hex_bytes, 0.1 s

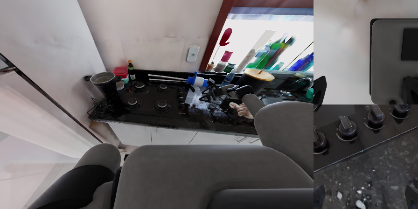R 358 433 521, -64 66 39, 53 0 85, 88. L -205 850 102, -1 98 18, 100 1 1, 89. Base. Camera 527, 1 72 70, 100 -2 0

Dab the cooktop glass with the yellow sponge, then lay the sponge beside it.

8008008008008008000008008008008008008000347FC7D17DE
